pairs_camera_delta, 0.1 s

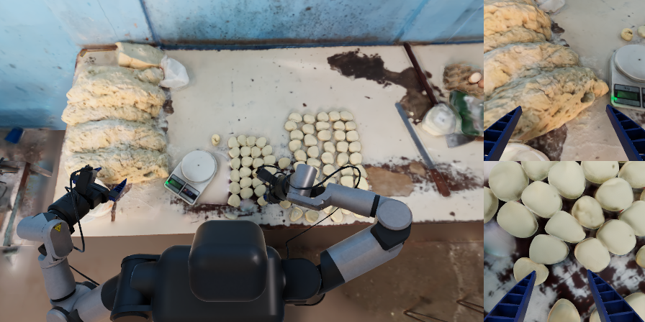R 118 119 1123, -26 13 96, 57 -78 26, 64. L -470 55 987, 29 -50 82, 92 38 -10, 102. Camera 1144, 2 -33 -95

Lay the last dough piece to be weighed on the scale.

R: position x=-17 y=+26 z=-13 rotation rx=+0.3 ry=-1.4 rz=+0.4 grip=+1
